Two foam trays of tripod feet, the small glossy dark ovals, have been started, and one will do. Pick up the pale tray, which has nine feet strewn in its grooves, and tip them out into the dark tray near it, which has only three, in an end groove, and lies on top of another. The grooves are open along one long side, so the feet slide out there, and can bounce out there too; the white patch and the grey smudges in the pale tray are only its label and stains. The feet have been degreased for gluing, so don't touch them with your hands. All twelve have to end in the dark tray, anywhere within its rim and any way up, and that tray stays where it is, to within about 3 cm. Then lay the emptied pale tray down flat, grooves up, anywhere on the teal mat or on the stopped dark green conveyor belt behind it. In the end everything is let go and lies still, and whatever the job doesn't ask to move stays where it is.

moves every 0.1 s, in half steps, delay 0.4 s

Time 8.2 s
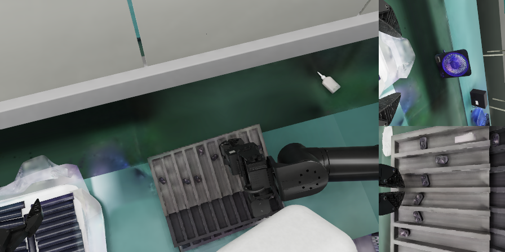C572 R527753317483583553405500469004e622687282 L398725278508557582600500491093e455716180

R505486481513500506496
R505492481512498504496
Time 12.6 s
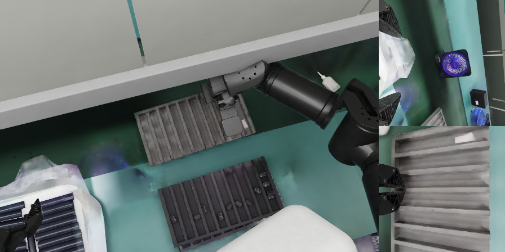C572 R513767357490597524405498468004e579675298 L398725278508557582600500491093e455716180

R502524500
R500520500
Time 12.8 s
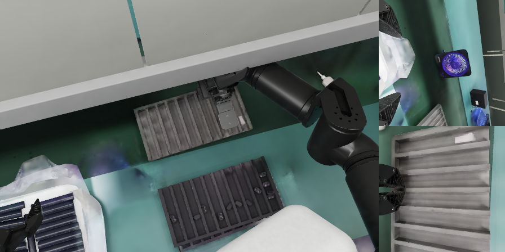C572 R512772361491597523405499469004e568673297 L398725278508557582600500491093e455716180

R500512500
R498504498
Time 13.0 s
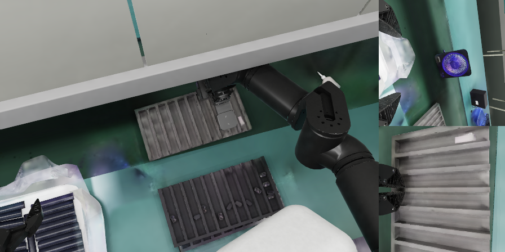C572 R512776362492597523405499469004e562673295 L398725278508557582600500491093e455716180

hold
hold
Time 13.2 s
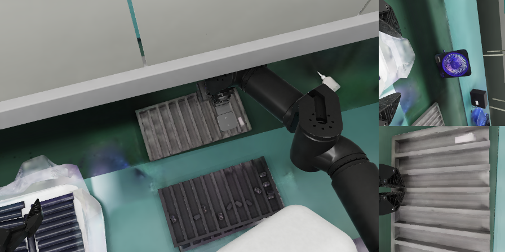C572 R513778362492597523405500469004e560673294 L398725278508557582600500491093e455716180

hold
hold
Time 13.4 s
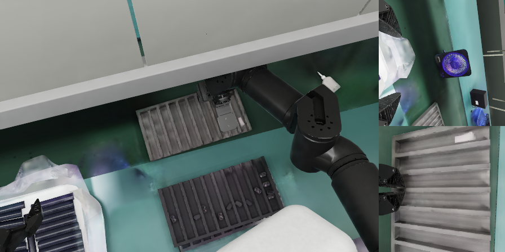C572 R513779362492597524405500469004e560673294 L398725278508557582600500491093e455716180

hold
hold
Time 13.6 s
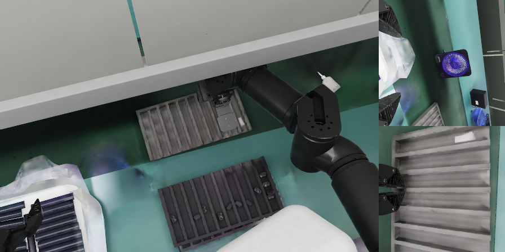C572 R513779362492597524405500469004e560673294 L398725278508557582600500491093e455716180

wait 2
R498500498500500500514
R498500498500500500514
R500498500500500500512
R501492506500500500505
R503480505
R502472500
